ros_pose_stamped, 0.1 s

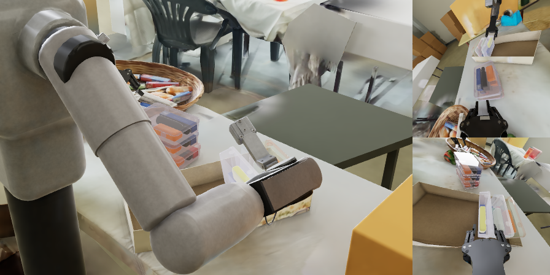R 407 -190 95, 36 71 -60, 93 -27 24, 49. L 398 259 151, 45 -64 -63, -87 -15 -47, 23. Camera -326 -899 818, 55 66 -51, 76 -64 0
right_pose: {position: {x: 0.4068, y: -0.1905, z: 0.0946}, orientation: {x: -0.685, y: -0.577, z: -0.410, w: 0.172}}
right_gripper: {position: 0.0493}
left_pose: {position: {x: 0.3975, y: 0.2588, z: 0.1513}, orientation: {x: 0.628, y: -0.647, z: 0.428, w: 0.068}}
left_gripper: {position: 0.0233}

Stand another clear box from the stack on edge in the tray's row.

right_pose: {position: {x: 0.4053, y: -0.1907, z: 0.0914}, orientation: {x: -0.686, y: -0.576, z: -0.408, w: 0.176}}
right_gripper: {position: 0.0563}
left_pose: {position: {x: 0.3977, y: 0.2590, z: 0.1514}, orientation: {x: 0.628, y: -0.647, z: 0.427, w: 0.068}}
left_gripper: {position: 0.0231}
